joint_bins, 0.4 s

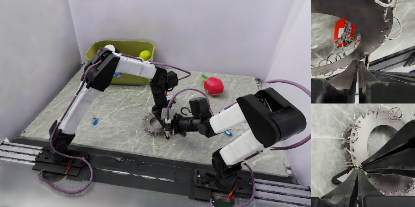R joints 35 67 11 23 -37 -55, 184 -79 58, 20 88 -44, 86 6 50, 1. L joints -47 133 104 -61 26 -40, 218 -64 41, -31 -32 -90, -7 -93 35, 3. Camera -452 -143 705, 77 14 -62, 17 -98 0

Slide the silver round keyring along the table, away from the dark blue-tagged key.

127 108 122 114 127 126 0 123 129 129 130 128 123 0
